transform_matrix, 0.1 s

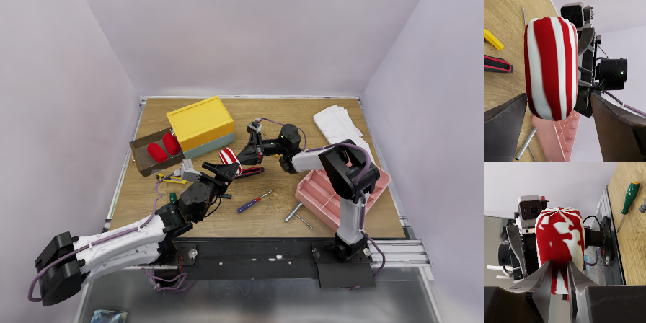R 281 58 189, -12 99 5, 11 6 -99, 16. L 234 78 196, 92 -35 -17, 5 -33 94, 72. Camera -111 44 854, 50 -1 -87, -1 -100 0
right matrix: 0.987 0.108 -0.119 0.281 0.113 0.061 0.992 0.058 0.114 -0.992 0.048 0.189; gripper: 0.016
left matrix: 0.386 0.045 0.922 0.234 0.875 -0.334 -0.350 0.078 0.292 0.941 -0.169 0.196; gripper: 0.072

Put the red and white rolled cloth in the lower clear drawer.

right matrix: 0.987 0.106 -0.119 0.281 0.113 0.060 0.992 0.058 0.112 -0.993 0.047 0.188; gripper: 0.000
left matrix: 0.377 0.049 0.925 0.243 0.868 -0.368 -0.334 0.080 0.324 0.929 -0.181 0.188
